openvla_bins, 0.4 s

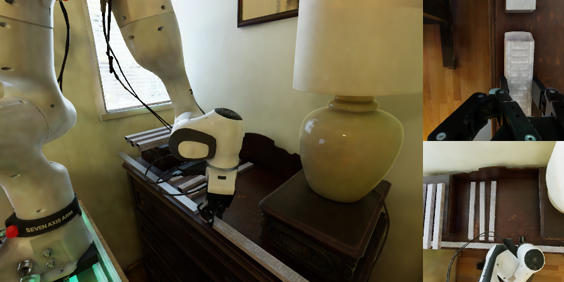R 10 241 636, -9 89 44, 72 -25 64, 32. Camera 463, -1 -94 -35

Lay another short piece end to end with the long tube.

120 130 138 128 128 127 0
